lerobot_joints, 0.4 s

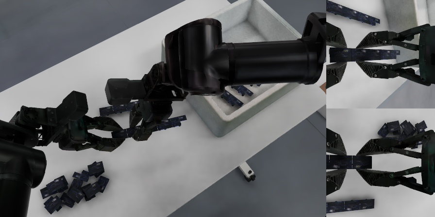R joints -67 -37 76 -99 -43 61 27, 479 -54 87, 13 40 -91, 95 -31 0, 26. L joints -55 16 -58 -49 6 -5 -76, 491 -17 80, -23 -70 -68, -95 31 0, 26. Camera 172 55 834, 38 -25 -89, -55 -84 0
{"right_j1.pos": -66.9, "right_j2.pos": -37.2, "right_j3.pos": 76.4, "right_j4.pos": -98.7, "right_j5.pos": -42.7, "right_j6.pos": 60.8, "right_j7.pos": 27.0, "right_grip.pos": 27, "left_j1.pos": -55.3, "left_j2.pos": 16.2, "left_j3.pos": -57.6, "left_j4.pos": -48.6, "left_j5.pos": 6.5, "left_j6.pos": -4.5, "left_j7.pos": -76.2, "left_grip.pos": 27}

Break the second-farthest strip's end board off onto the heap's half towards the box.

{"right_j1.pos": -66.8, "right_j2.pos": -37.1, "right_j3.pos": 76.5, "right_j4.pos": -98.5, "right_j5.pos": -42.6, "right_j6.pos": 60.6, "right_j7.pos": 27.1, "right_grip.pos": 0, "left_j1.pos": -55.7, "left_j2.pos": 16.9, "left_j3.pos": -57.3, "left_j4.pos": -46.6, "left_j5.pos": 6.8, "left_j6.pos": -6.8, "left_j7.pos": -77.2, "left_grip.pos": 0}
